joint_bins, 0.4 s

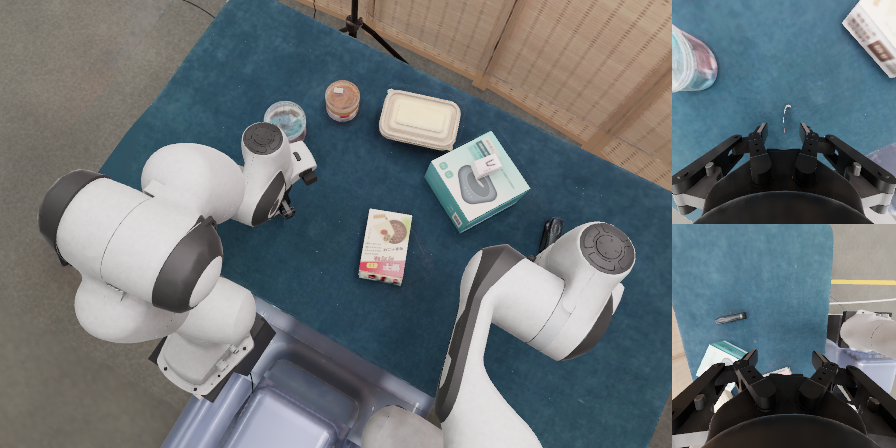R joints 0 -40 1 -154 0 113 45, 332 -248 315, 0 -1 -100, -100 -1 0, 85. L joints 16 -11 -12 -173 -7 162 -6, 300 283 79, -1 0 -100, -48 -88 0, 51. Camera -4 -63 1341, 25 16 -96, 54 -84 0

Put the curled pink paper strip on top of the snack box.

128 128 128 128 128 128 128 255 129 128 127 128 128 128 129 152
